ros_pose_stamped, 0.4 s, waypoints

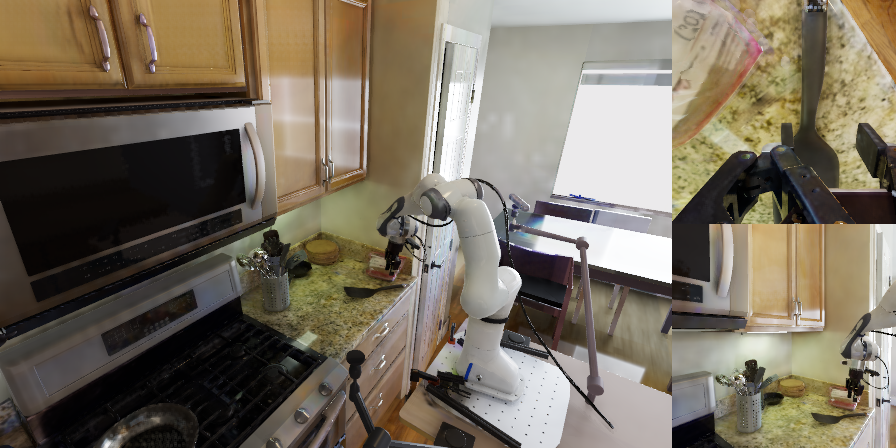R 522 -294 107, 10 12 -99, -77 64 0, 51. Camera -195 1074 985, 56 -73 -38, -79 -61 0
pose: {position: {x: 0.5223, y: -0.2944, z: 0.1069}, orientation: {x: -0.426, y: 0.901, z: 0.035, w: 0.072}}
gripper: {position: 0.0507}

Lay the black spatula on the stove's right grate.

pose: {position: {x: 0.5281, y: -0.2880, z: 0.0164}, orientation: {x: -0.427, y: 0.898, z: 0.049, w: 0.092}}
gripper: {position: 0.0512}
